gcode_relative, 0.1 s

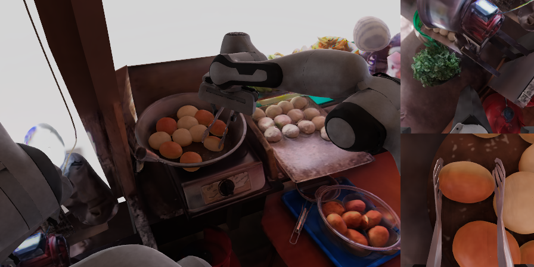R 656 12 220, -14 13 -98, 63 77 1, 55. L 154 512 408, 0 -1 -100, 75 -66 0, 78. Camera -242 279 983, 72 -15 -67, -20 -98 0

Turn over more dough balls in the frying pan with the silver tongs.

T1 G91 G1 X0.0 Y0.0 Z0.0 A0.3 B0.1 C-0.1 S54.5
